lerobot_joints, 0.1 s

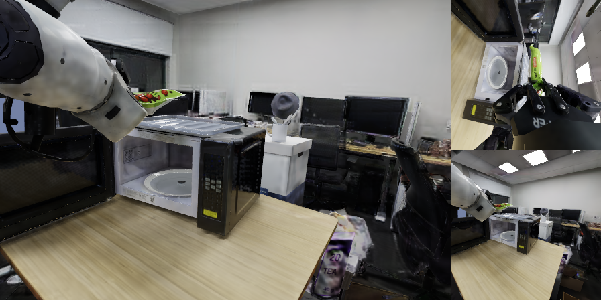R joints -7 -23 -37 -152 77 111 -41, 447 -112 336, 74 64 -20, 14 14 98, 28. Camera 144 -597 373, 78 57 -24, 60 -80 6
{"j1.pos": -7.2, "j2.pos": -23.2, "j3.pos": -37.0, "j4.pos": -152.3, "j5.pos": 77.1, "j6.pos": 111.2, "j7.pos": -40.9, "grip.pos": 32}

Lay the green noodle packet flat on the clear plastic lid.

{"j1.pos": -2.4, "j2.pos": -18.2, "j3.pos": -33.9, "j4.pos": -147.3, "j5.pos": 85.5, "j6.pos": 116.8, "j7.pos": -39.8, "grip.pos": 0}
